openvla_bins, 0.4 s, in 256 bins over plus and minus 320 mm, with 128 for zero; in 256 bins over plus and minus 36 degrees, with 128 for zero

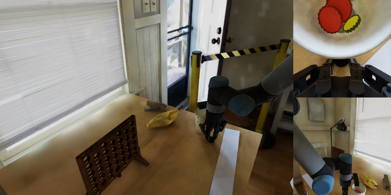R 313 188 886, 6 88 47, 97 -17 18, 29. Camera 633, -6 -88 -47

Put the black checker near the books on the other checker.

128 128 128 128 128 128 125
